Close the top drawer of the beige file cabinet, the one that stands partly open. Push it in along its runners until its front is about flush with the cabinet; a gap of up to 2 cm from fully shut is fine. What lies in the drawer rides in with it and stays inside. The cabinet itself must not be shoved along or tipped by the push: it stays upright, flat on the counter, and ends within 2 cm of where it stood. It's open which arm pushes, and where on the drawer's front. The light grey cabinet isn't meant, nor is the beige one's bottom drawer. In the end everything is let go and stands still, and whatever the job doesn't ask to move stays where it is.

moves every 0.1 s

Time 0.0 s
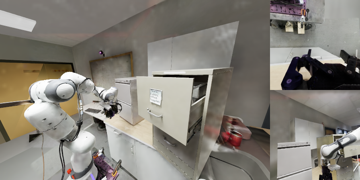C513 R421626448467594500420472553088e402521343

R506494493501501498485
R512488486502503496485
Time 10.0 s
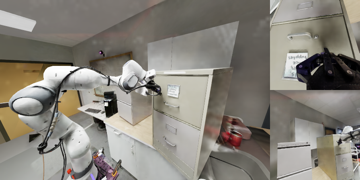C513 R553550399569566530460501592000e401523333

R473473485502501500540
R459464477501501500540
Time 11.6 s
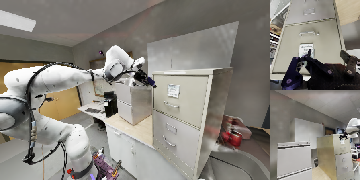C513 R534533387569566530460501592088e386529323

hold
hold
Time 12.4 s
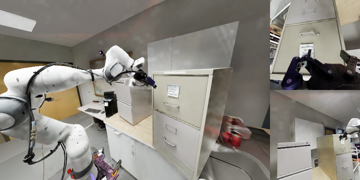C513 R534533387569566530460501592088e386529323

hold
hold
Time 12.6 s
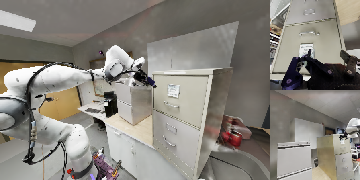C513 R534533387569566530460500592088e386529323

hold
hold
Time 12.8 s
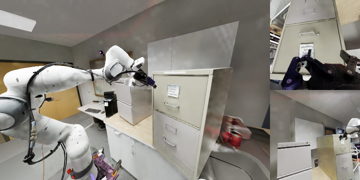C513 R534533387569565530460500592088e386529323

done
